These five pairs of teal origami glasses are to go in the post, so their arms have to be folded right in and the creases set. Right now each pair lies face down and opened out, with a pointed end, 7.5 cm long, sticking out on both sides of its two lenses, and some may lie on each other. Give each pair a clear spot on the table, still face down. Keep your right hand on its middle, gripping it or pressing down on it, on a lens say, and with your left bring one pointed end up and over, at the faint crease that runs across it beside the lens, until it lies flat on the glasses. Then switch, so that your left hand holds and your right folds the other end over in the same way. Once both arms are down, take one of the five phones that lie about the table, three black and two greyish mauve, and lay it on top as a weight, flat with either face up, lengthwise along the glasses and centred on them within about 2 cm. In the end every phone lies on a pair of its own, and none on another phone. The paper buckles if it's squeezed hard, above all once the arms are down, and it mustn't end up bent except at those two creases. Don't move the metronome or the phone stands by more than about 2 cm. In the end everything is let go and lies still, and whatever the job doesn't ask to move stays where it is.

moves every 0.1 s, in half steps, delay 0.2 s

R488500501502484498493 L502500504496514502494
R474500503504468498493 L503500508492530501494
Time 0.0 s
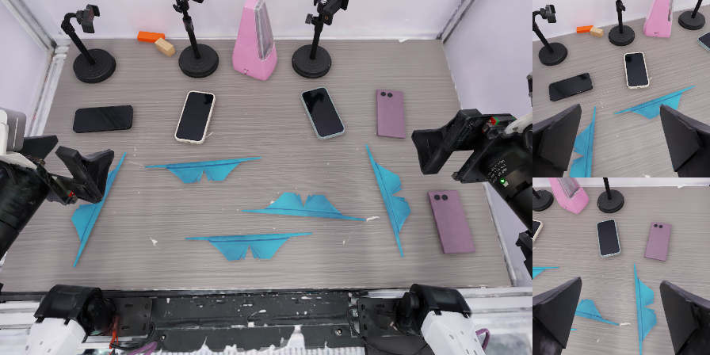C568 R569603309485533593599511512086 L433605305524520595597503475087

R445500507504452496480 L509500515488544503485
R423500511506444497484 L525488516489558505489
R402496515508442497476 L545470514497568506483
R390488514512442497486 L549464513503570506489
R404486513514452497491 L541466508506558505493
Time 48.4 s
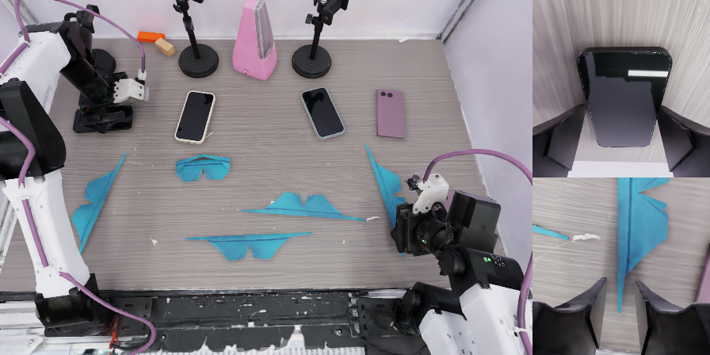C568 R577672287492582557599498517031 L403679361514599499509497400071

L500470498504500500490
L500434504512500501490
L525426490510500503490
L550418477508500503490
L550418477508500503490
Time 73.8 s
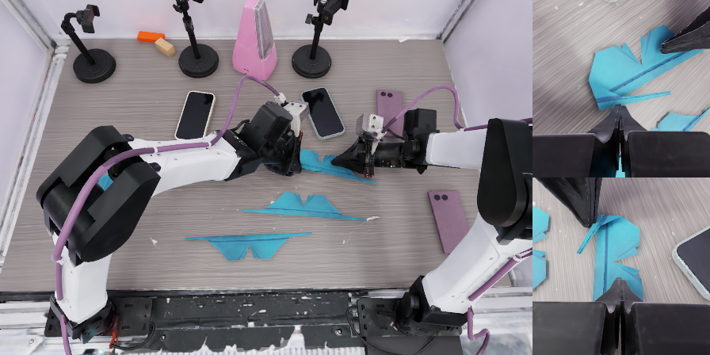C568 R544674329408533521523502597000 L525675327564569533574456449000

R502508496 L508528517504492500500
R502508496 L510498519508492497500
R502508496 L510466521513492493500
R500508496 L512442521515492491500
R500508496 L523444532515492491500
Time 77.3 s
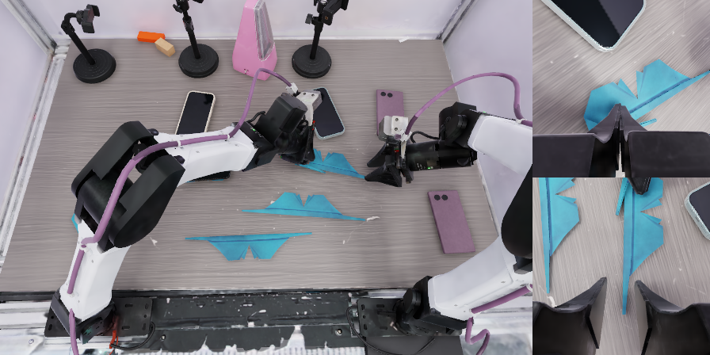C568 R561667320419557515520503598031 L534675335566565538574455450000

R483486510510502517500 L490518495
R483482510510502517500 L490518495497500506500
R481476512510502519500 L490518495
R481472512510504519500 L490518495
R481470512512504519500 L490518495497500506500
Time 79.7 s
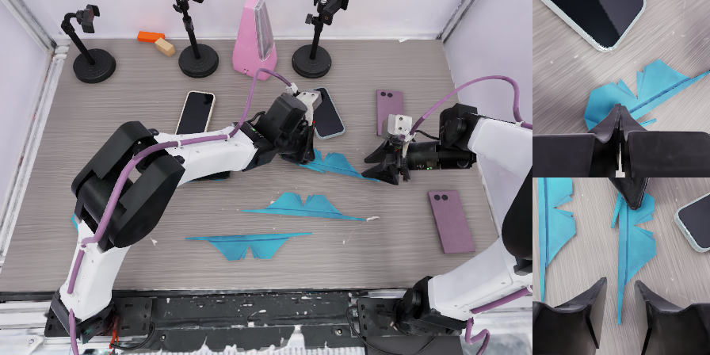C568 R559665321415550519521499598031 L534675336566565538574455450000

R502504500 L490518495497500506500
L490518495497500506500
L490518495497500506500
L490518495497500506500
L490518495497500506500
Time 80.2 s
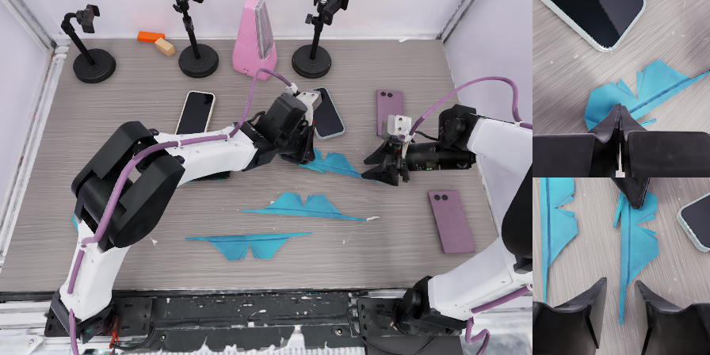C568 R559665321415550518521500598031 L534675336566565538574455450000

R507518507506498503500 L490518495497500506500
R511532511512496505500 L490518495497500506500
R511532511511496507500 L490518495497500506500
R511528515515498507500 L490518495497500506500
R506518517519498508500 L490518495497500506500
R502512518517498508500 L490518495497500506500
R499512510511498509500 L490518495497500506500
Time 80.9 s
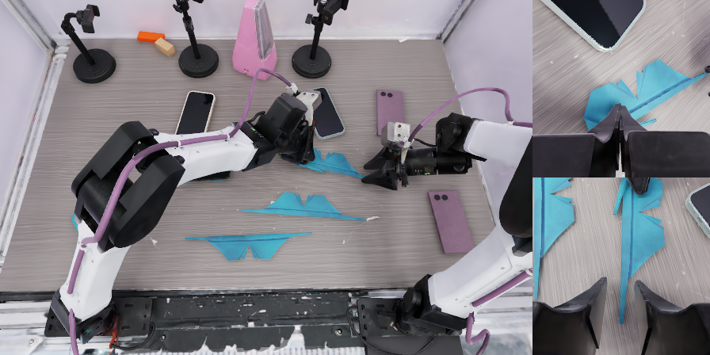C568 R561672321414548517520500598031 L534675336566565538574455450000

R495512506507500509500 L490518495497500506500
R496510504505500509500 L490518495497500506500
R498506504503502506500 L490518495497500506500
R496508502501502506500 L490518495497500506500
R496510500501502506500 L490518495497500506500
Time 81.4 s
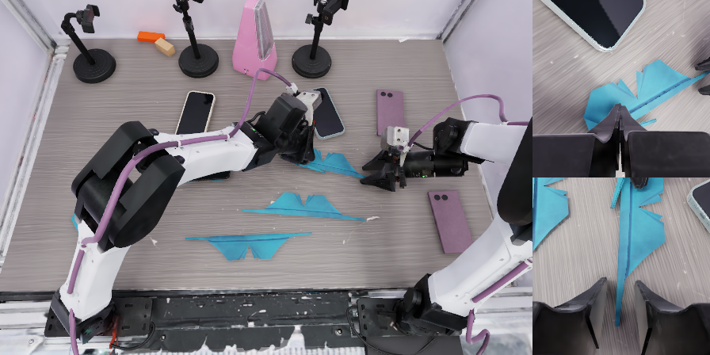C568 R561675321413547516518500598031 L534675336566565538574455450000

R496508500501502506500 L490518495497500506500
R498508500 L490518495497500506500
R500508498 L490518495497500506500
R500508498 L490518495497500506500
R500508498 L490518495497500506500
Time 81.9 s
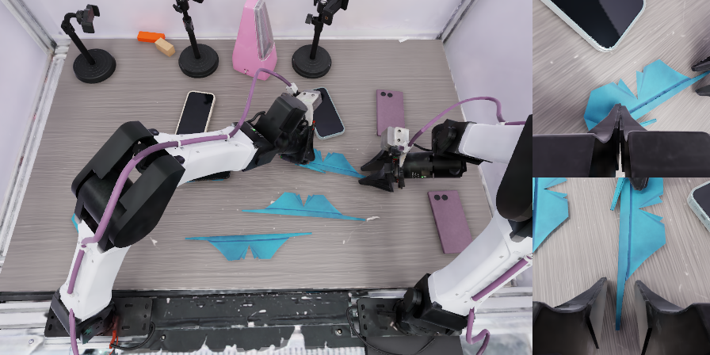C568 R560676321412544517519501598031 L534675336566565538574455450000

R500508498 L490518495497500506500
R500508498 L490518495497500506500
R502508496 L490518495497500506500
R502508496 L490518495497500506500
R501508494 L490518495497500506500
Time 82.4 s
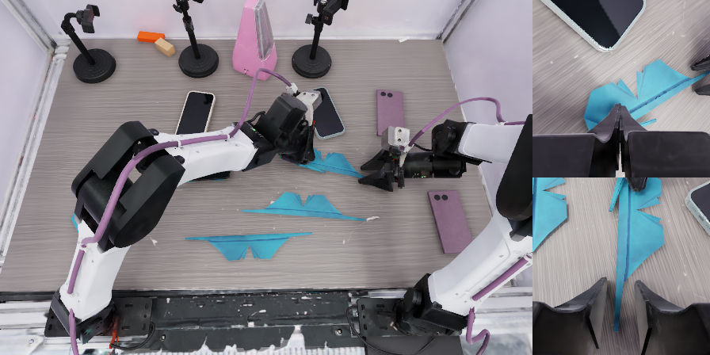C568 R560676322411543517519500598031 L534675336566565538574455450000

R501508494 L490518495497500506500
R501508494 L490518495497500506500
R501508494 L490518495497500506500
R501506494 L490518495497500506500
R501510492496498498474 L490518495497500506500
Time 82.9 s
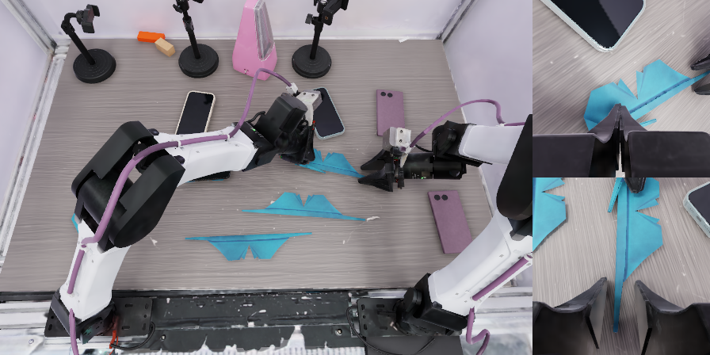C568 R560676322411542518520499598031 L534675336566565538574455450000

R501512492494498497474 L490518495497500506500
R501510490494498497482 L490518495497500506500
R501510490492498497500 L490518495497500506500
R505504492493500487500 L490518495497500506500
R505498492494500479500 L490518495497500506500
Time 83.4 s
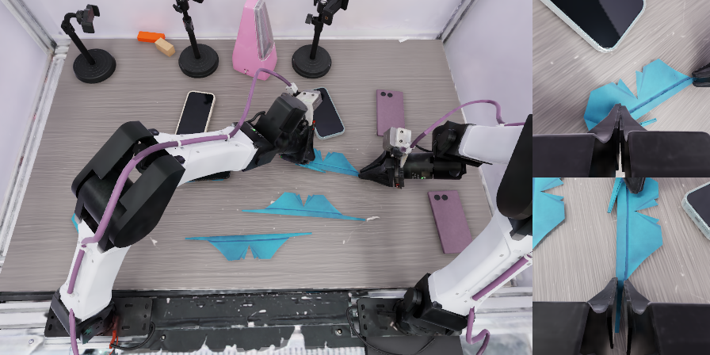C568 R560676322411541519520499598008 L534675336566565538574455450000

R509490495497502472500 L490518495497500506500
R514482497497502464500 L490518495497500506500
R512480499494504455500 L488518495497500506500
R508480501491506449500 L486518495497500508500
R506480501491508445500 L484516496495498508500
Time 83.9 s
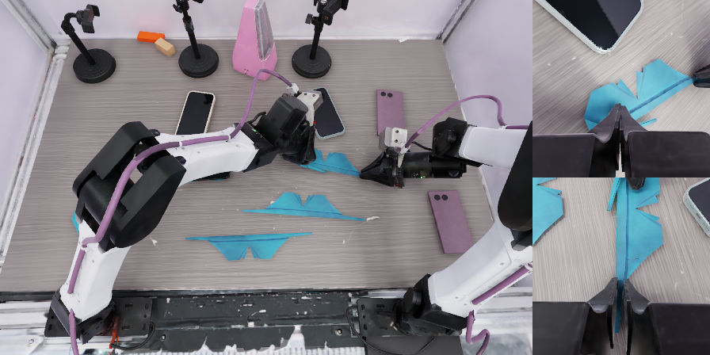C568 R561675322417552519520496598008 L535675335566565538573455449000

R504478500491510443500 L484516494495498508500
R503472508493510445500 L484514496497498506500
R503468514495512445500 L486514497497498506500
R499468512495510449500 L486514497497498506500
R495468508493510449500 L486514495497500506500
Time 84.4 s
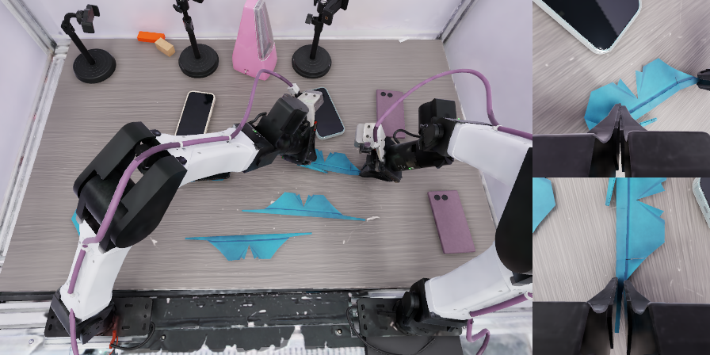C568 R560673322438576517519494598008 L535675335566565538573455449000

R499470508495510465500 L488514495497500506500
R501472508500508478500 L488514495497500506500
R503472508501508492528 L489514493497500506500
R503472506502506496528 L489514493497500506500
R499472508502504498523 L489514493497500506500
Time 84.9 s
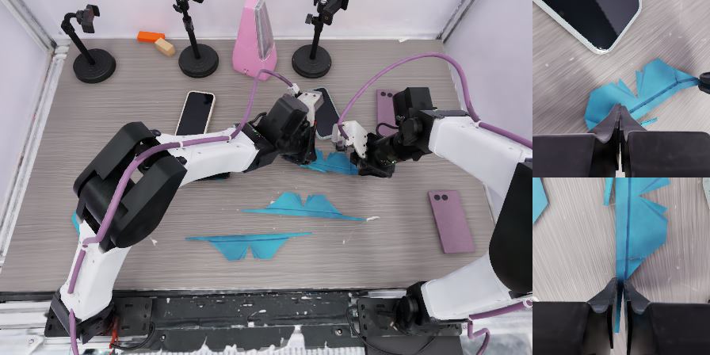C568 R560673322456588515519493598012 L535675335566565538573455449000

R493470511 L489514493497500506500
R516476500501516510500 L489514493497500506500
R541486488496526520500 L488514495497500506500
R540492484496526520500 L489514493497500506500
R548502478494528522500 L488514495497500506500
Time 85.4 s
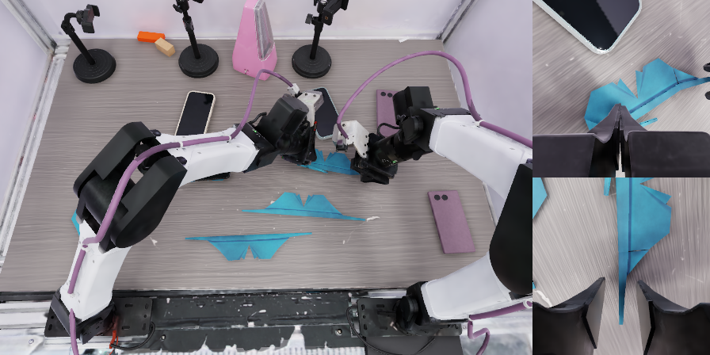C568 R562671321458589516525495597035 L535675335566565538573455449000

R537506471494524524500 L489514493497500506500
R533504473494522524500 L489514493497500506500
R522500480496518520500 L488514495497500506500
R514500483498522522500 L488514495497500506500
R506500482498528526500 L489514493497500506500
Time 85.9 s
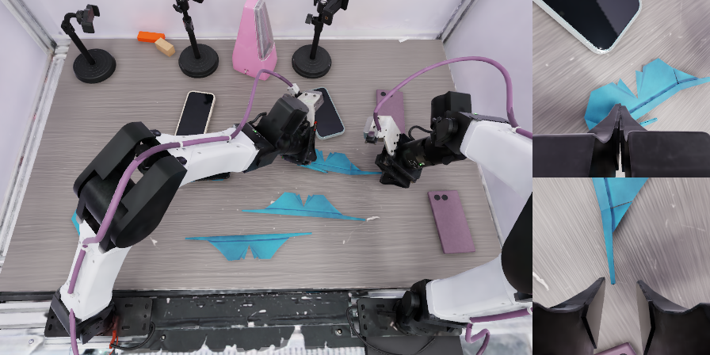C568 R575671320455587522544500590035 L535675335566565538573455449000

R500502482498524524500 L489514493497500506500
R498498498500532526500 L489514493497500506500
R491496513502536526500 L488514495497500506500
R487496513501544528483 L488514495497500506500
R487498511501548530482 L489514493497500506500
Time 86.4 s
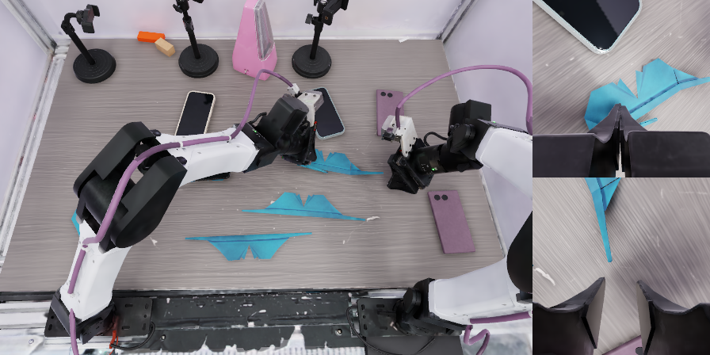C568 R577672318452584526558508581035 L535675335566565538573455449000

R487496509501550530469 L489514493497500506500
R487494511503550530481 L488514495497500506500
R487494515503550530490 L489514493497500506500
R487496515503552530500 L488514495497500506500
R486496517503552530500 L489512493497500506500
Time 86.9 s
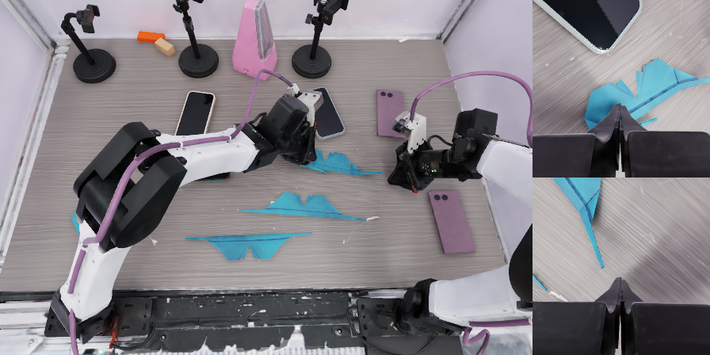C568 R576673317452579538578519559000 L535675335566565538573455449000

R486496519503552530500 L491512493497500506500
R486494519505550531500 L491512493497500506500
R488492521505550529500 L489514493497500506500
R490492519505552529500 L488512495497500506500
R492492521505552527500 L488512495
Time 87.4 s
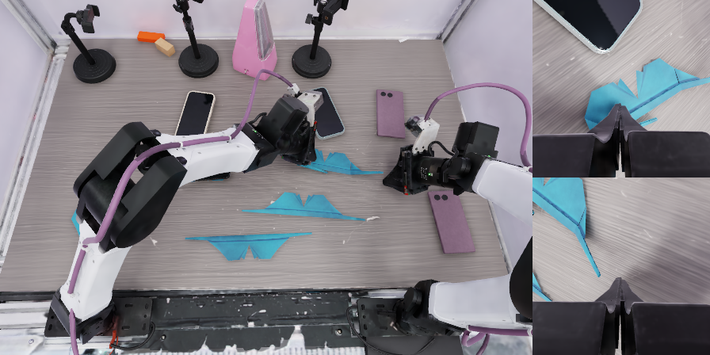C568 R573674317456575550589532531000 L535675335566565538573455449000

R496492520508538519500 L491512493
R500492518509524511500 L491512493
R504492518510512505500 L491512493
R505494515510506501500 L491512493
R505496509510502499500 L490512495
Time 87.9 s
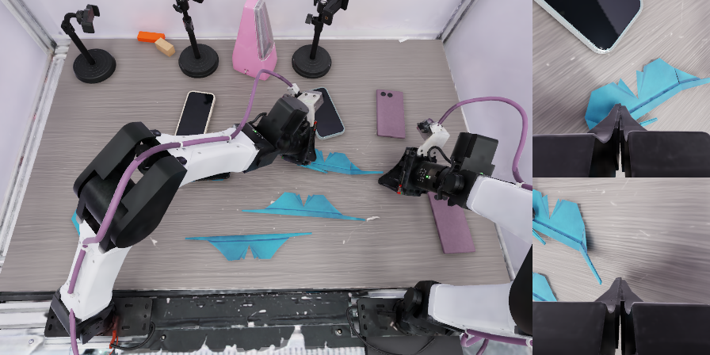C568 R572674319460571558590543511000 L535675335566565538574455449000

R503498506508502499500 L491512493
R503498506508500499500 L490512495
R501496506506500499500 L491512493
R502496504 L491512493
L491512493
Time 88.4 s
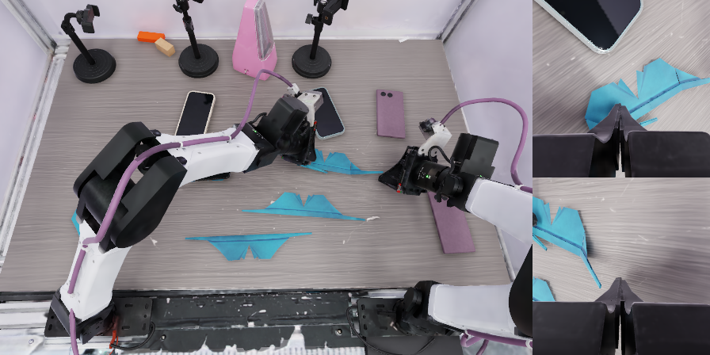C568 R572673320460569561590542511000 L535675335566565538574455449000

L491512493
L491512493
L491512493
L491512493
R490504503 L490512495
R479506510496500502500 L491512493
R475492512498500500500 L491512493
R473480513 L491512493
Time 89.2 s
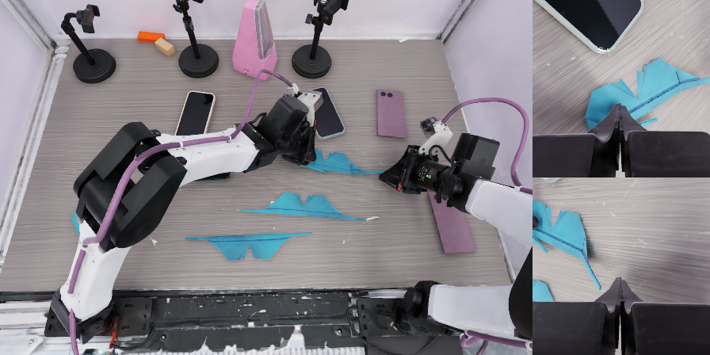C568 R572673321461568562590542511000 L535675336566565538574455449000

R474472516 L491512493
R478464518502502498500 L491512493
R467464525504502498500 L491512493
R455466532506504499500 L491512493
R444474537 L491512493
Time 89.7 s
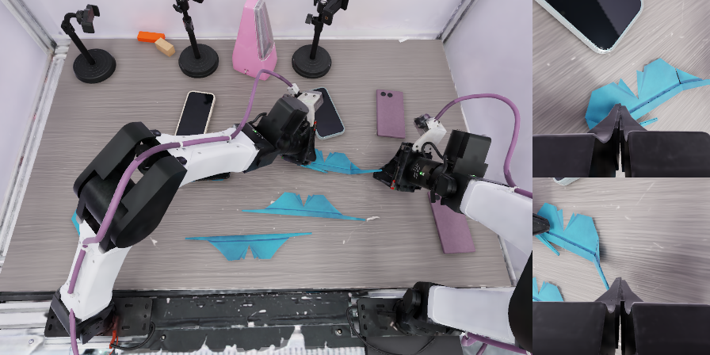C568 R567670321461568562590542511000 L534675336566565538574455449000

R442478541504504498500 L491512493
R446492537504506498500 L491512493
R447504533502506498500 L491512493
R455520530500504498500 L491512493
R462532522 L491512493
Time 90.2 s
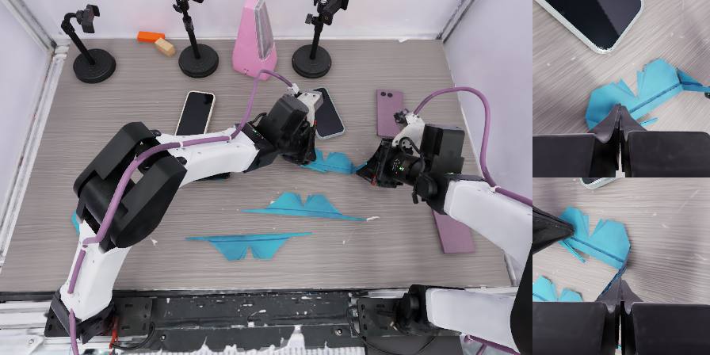C568 R555670323460569561590542512000 L534675336566565538574455449000

R476534520 L491512493
R484530519502504498500 L491512493
R491526513 L491512493
R493524509 L491512493
R495522506500500498500 L491512493
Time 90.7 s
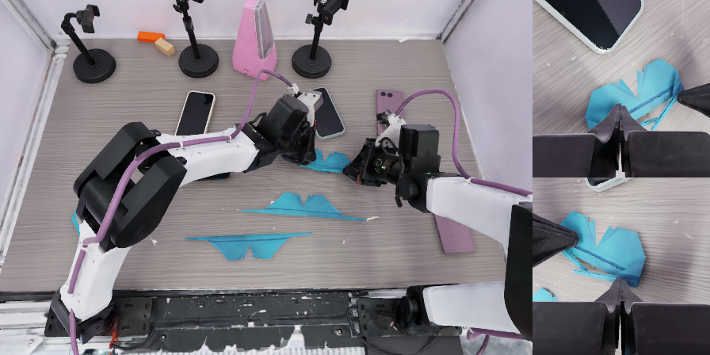C568 R551675325460569560590542511000 L534675336566565538574455449000

R496528502 L491512493
R497498506504500498500 L491512493
R499470510510502499500 L491512493
R499462508512502499500 L491512493
R513434489502502498500 L507478507504502496500
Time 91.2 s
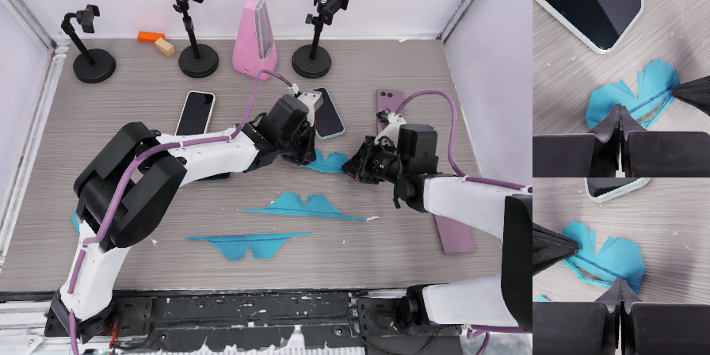C568 R550674327460566563590542512000 L534675336566565538574455449000

R525420466488500497500 L522446518511502487500
R528436455482500496500 L524436520513502485500
R526450460486498497500 L524428520513502485500
R516478461486496499500 L524422520513502485500
R510496463486494499500 L522418520514502483500
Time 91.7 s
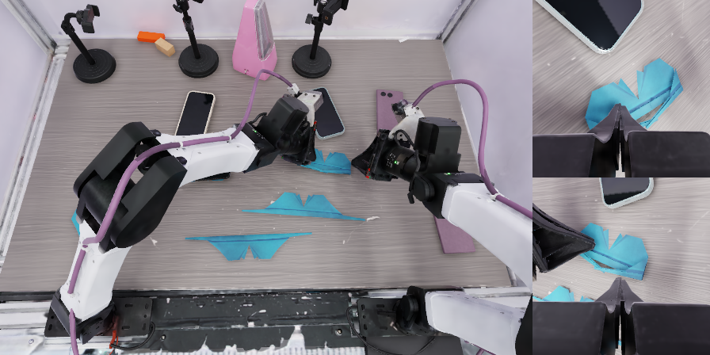C568 R554660324462564566590541511000 L534675336566565538574455449000

R507494473490494499500 L524414518516504483500
R506486480496494500500 L524410520516504481500
R506484484 L526404521516504481500
R505484486 L526400521518504480500
R505486486 L526396521518504480500
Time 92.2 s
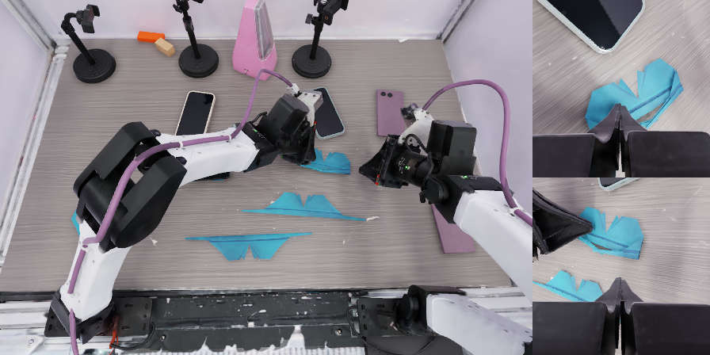C568 R557659319462568563590542509000 L534675336565565538574456450000

R503490490 L526396521518504480500
R501494494 L526396521518504480500
R496496496 L528398521518504480500
R496496498 L528398521518504480500
R496496500 L528398521516504477500
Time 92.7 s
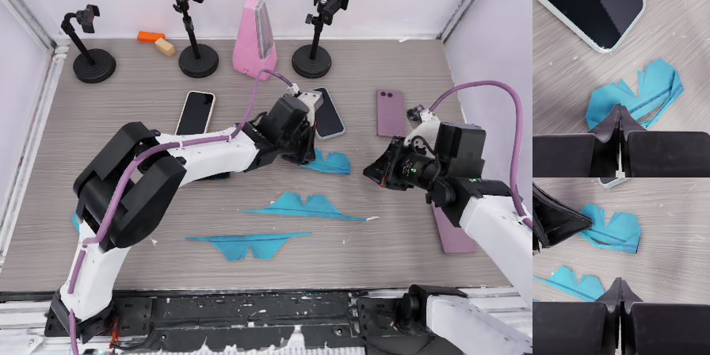C568 R558658317462568562590542509000 L534675336565566539574456449000

R496496500 L528396521516502477500
R498494502 L530398519516504477500
R498494504 L530400521516504477500
R499492506 L532408521516504477500
R499492508 L528428519514502479500
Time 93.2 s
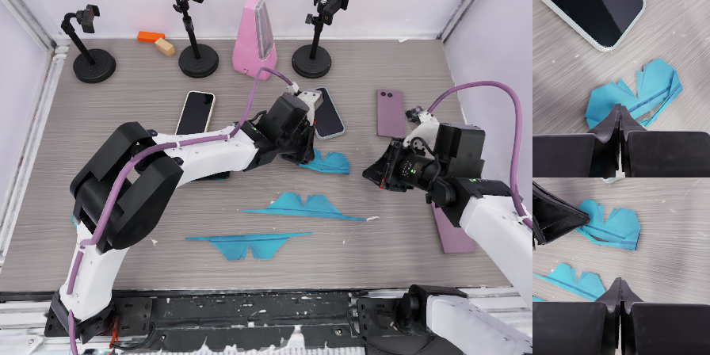C568 R557659316461569561590542510000 L534672336565565540574457449000

R499494508 L521458512509502485500
R500498504 L514488503503502492500
L506506499
L504510496
L502512496
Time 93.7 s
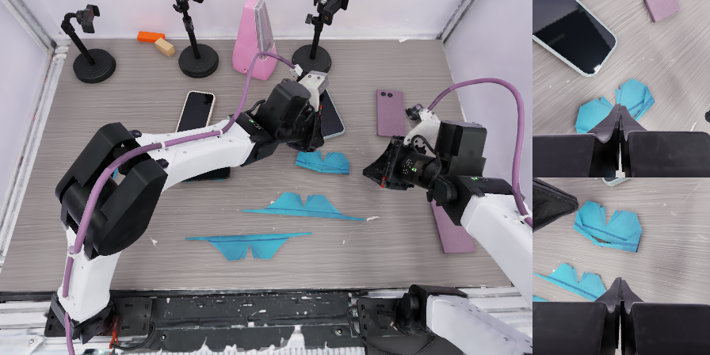C568 R557658317461568561590542511000 L537661339570556544570455445000

L502512498
L500512498
L500512498
L498514498
L498514498
L498514498
L498512498
R527500491495498487526 L483508484508512501514
R554500477490496475526 L469504471520522502508
R577502467487496471540 L444502452526528502512
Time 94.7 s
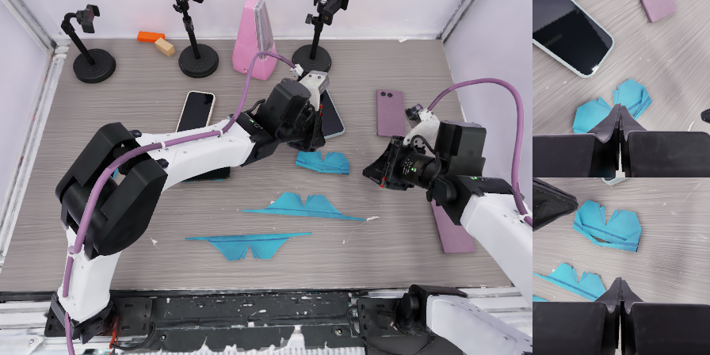C568 R557658317461569561590542511003 L538661339571555543569454444001

R589508456485498470526 L427488441530532503500
R588514444483496472519 L429452443535532495505
R561514452486494479506 L457436468533526491500
R557508453488492481521 L457444466531524491507
R559504455490492481521 L450462457529524495506
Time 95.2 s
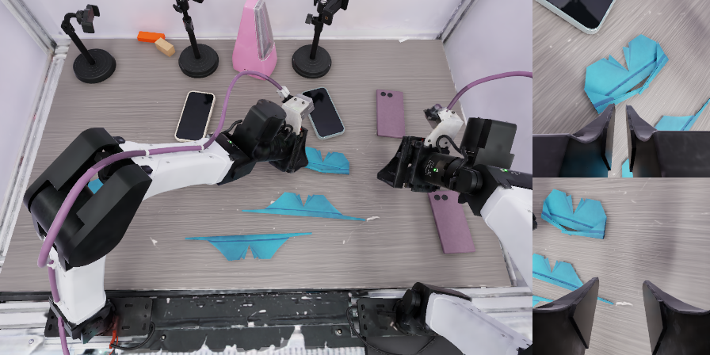C568 R572658313471577557595530508049 L526665328575555537561461431013

R573500453490494481514 L428484437524524500500
R558500459491496485500 L440482450520520500500
R554502457491494485516 L446472453522520498513
R553506455489492485516 L442474450522522496513
R565504452487492485512 L428484435522524500509
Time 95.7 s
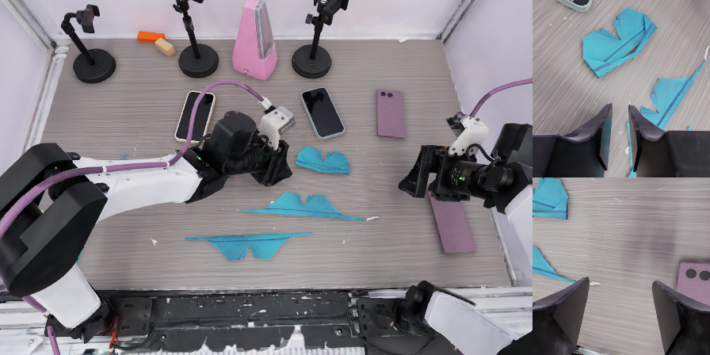C568 R584658308478581554597521507074 L517662321580550534553468422023

R554504461489494487500 L441486448518520500500
R552512459487492487500 L444484450520520500500
R551520455485492487500 L441486444518522500500
R563524450483496484500 L426496431518524502500
R552520457485496487500 L439494442514520501500
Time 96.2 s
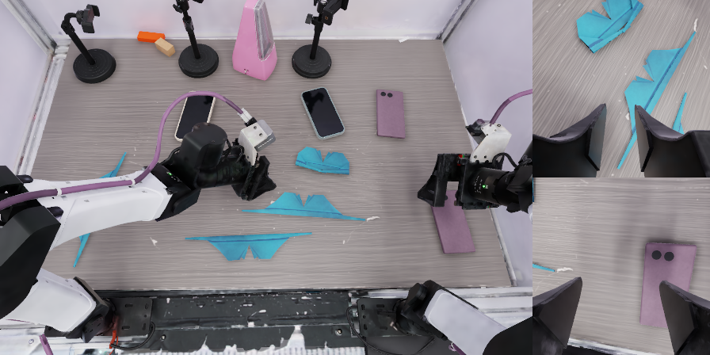C568 R596658303484584552599513509085 L506660312583547530545474415032

R544530462485496485500 L441498442516522502500
R540540464484496482500 L438506436514524503500
R544554462482498480500 L421516422511526507500
R535550465484500482500 L436512432509522507500
R519554470487500489500 L438516430509526507500
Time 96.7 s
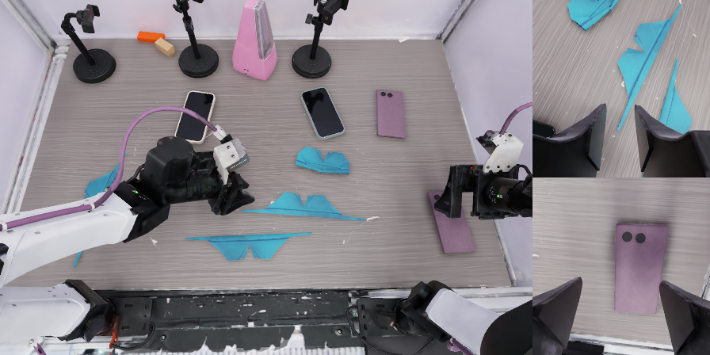C568 R606661299492588547600504508085 L494658303586544526537482409032

R507552473489500493500 L435530423509528509500
R500554476490500495500 L420544412507530511500
R498548476490500497500 L437538422505528511500
R496536478492500499500 L447542425505532511500
R496526480492500499500 L455550429503534510500
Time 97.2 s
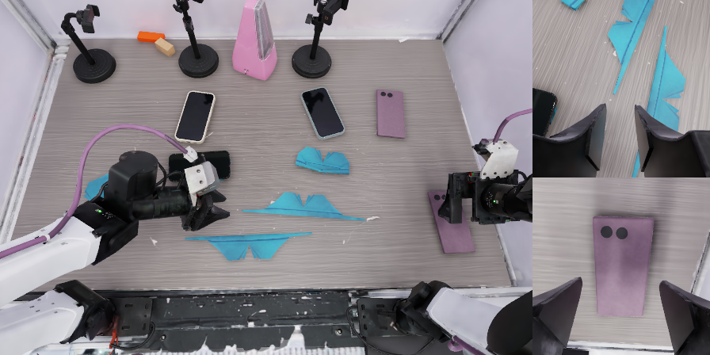C568 R609668297497589545600499508085 L483657295588543521527491404032

R492522479492500501500 L451560429501532512500
R490522475492500501500 L457554430501530510500
R490522475490500503500 L466544434501528506500
R490520477492500503500 L475540441500524504500
R494512483494502501500 L483542448496520504500
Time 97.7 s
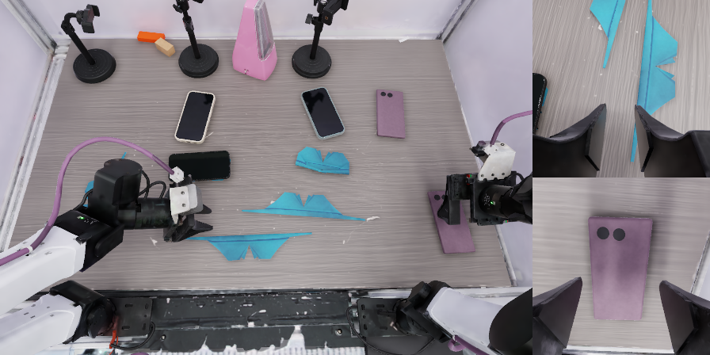C568 R609669297498590544600498509085 L476662289588546512515498401032

R495508489 L488542453494516503500
R497504494 L490544455492514503500
L490546459492512503500
L489542463494512501500
L491534467496510500500
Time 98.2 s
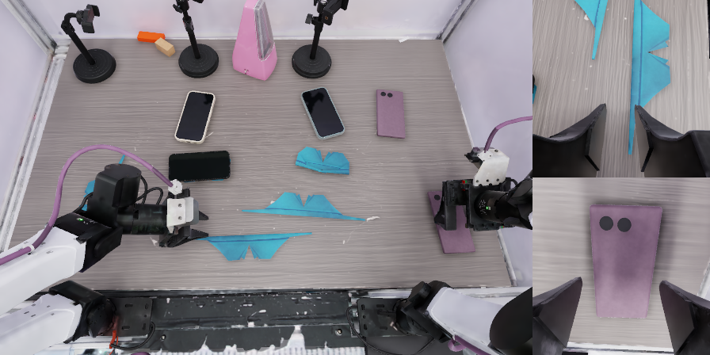C568 R609671295498591542600499508085 L475666287588548507508500400032

L493526467496508500500
L495518467496508500500
L495516467494508499500
L495516467494508499500
L495516467492506499500
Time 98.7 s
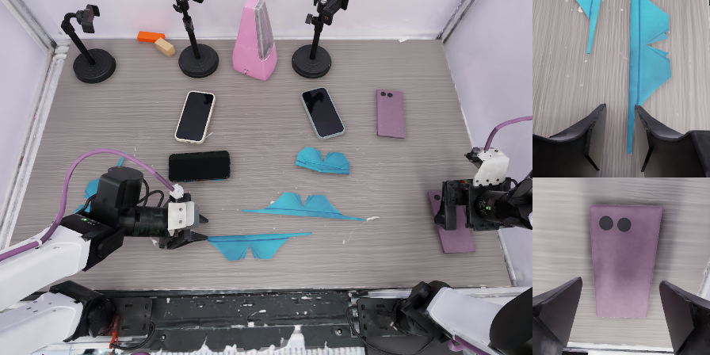C568 R609671295498591542600499508085 L474668286587548507507501400032

L495516469492506499500
L496510478494504499500
L499504488
L499502494
hold
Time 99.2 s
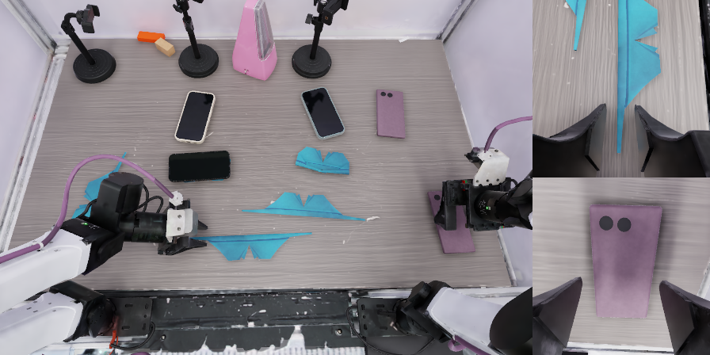C568 R609671295498591542600499508085 L474670283588548503504499400032

hold
hold
hold
hold
hold
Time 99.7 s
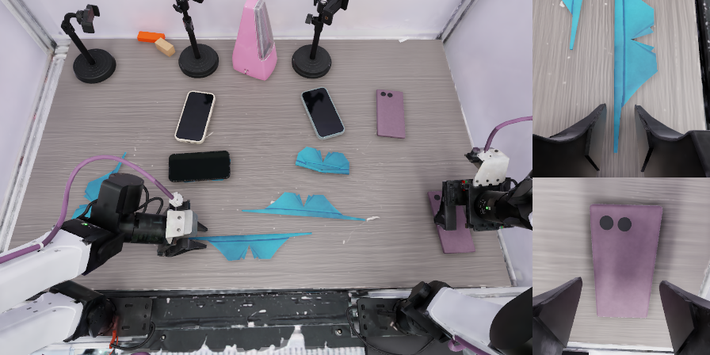C568 R609671295497591541600499508085 L474670282588548502504498400032

R505512509498502498500
R511526515494504495500
R511534515492504495500
R509540513490504495500
R507532509492502497500
R506526505494500497500
R504522502494500499500
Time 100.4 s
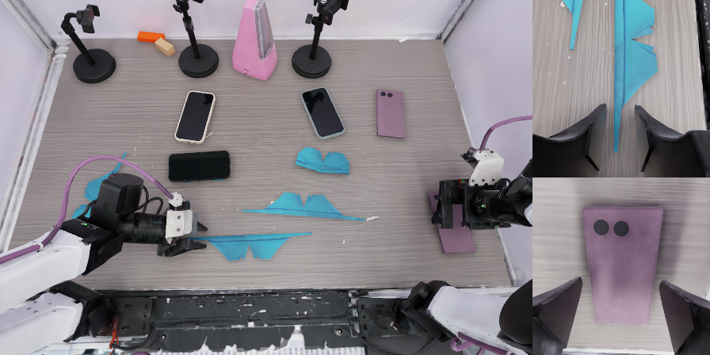C568 R609675295499593537600499505085 L474670282588548502504498400032

R502520502
R500520502496498502500
R498520502
R498516502496498502474
R498514502496498500474
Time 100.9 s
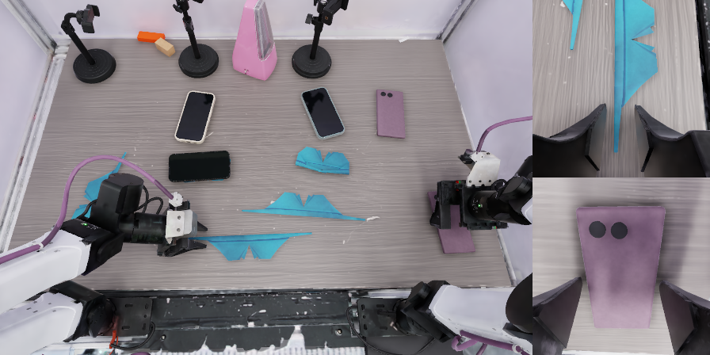C568 R609677295498594535600500505085 L474670282588548502504498400032

R498514502496498502482
R496514502496498502489
R501482508507498493489
R507450515517498486489
R498438518515488487490
R490428521513476489490
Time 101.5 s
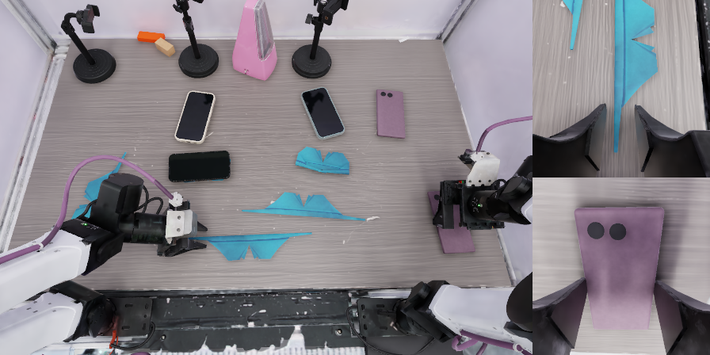C568 R609677295499593536600499505072 L474670282588548502504498400032

R465446529507462495490
R446458539502450498490
R431464552506444499490
R424466557508446501490
R437468554510456501490
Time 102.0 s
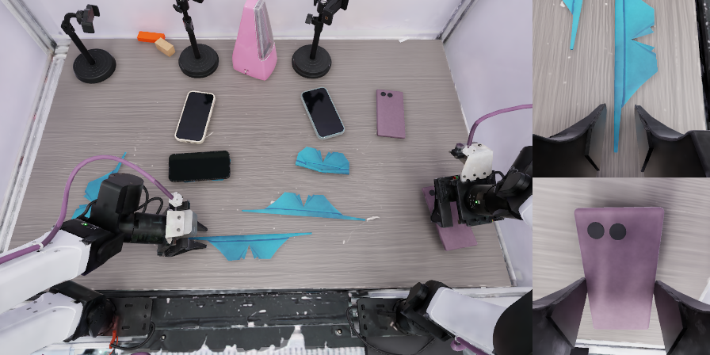C568 R602670297494593536597497524072 L474670282588548502504498400032

R434470556510460501490
R432474560510462501490
R422476563510460501490
R417478564508462503490
R419478565508466503490
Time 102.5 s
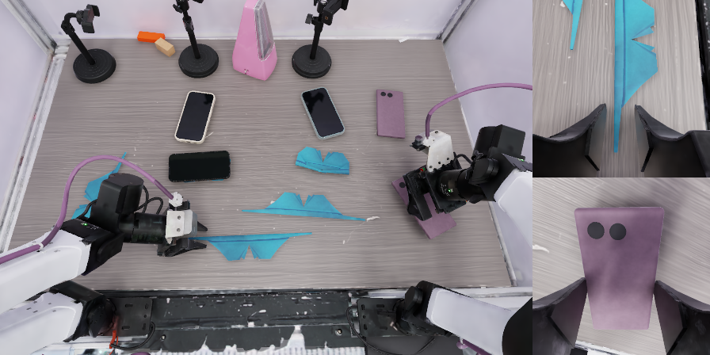C568 R587669304484593533587498549072 L474670282588548502504498400032

R419478569510470503490
R440478557510480503490
R438480558510478503490
R436478564512478503490
R421478573512472503490
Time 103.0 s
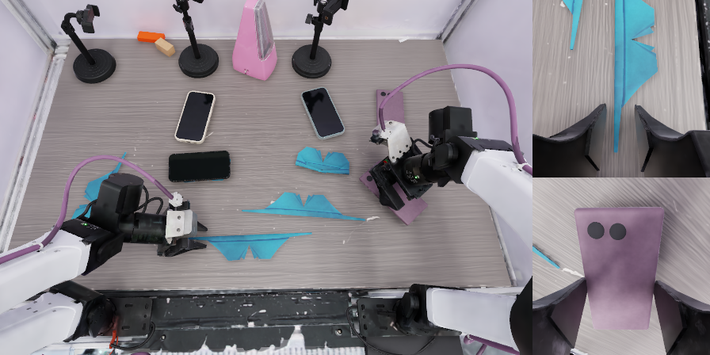C568 R573669309477593527575500566072 L474670282588548502504498400032

R436478564514478503490
R434478564514476503490
R430478564514474505490
R415476570512468505490
R405478571511462507490
